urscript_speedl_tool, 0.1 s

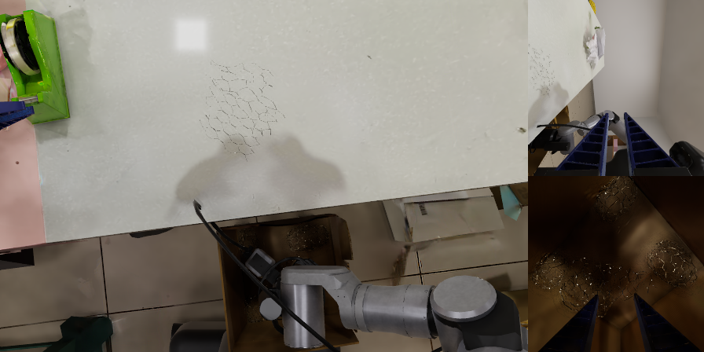R 84 1132 -112, -5 100 6, 61 -2 79, 46. L -267 608 137, 97 0 26, 0 -100 0, 22. Camera 849, 2 100 9, 100 -2 0

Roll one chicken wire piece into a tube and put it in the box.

speedl(in_tool([0.001, -0.006, 0.022, 0.00, 0.00, 0.00]), a=5) # right
rq_move(255) # right
speedl(in_tool([0.005, -0.001, 0.001, 0.01, 0.05, 0.23]), a=5) # left
rq_move(200) # left
